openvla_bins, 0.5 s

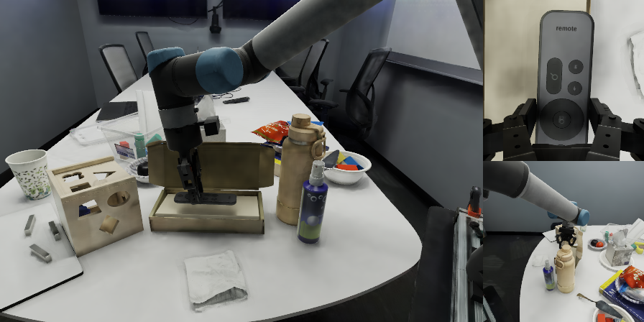R -102 69 655, 16 94 29, 3 29 -96, 47. Camera 437, 2 -90 -43

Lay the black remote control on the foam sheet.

128 129 128 128 128 128 22
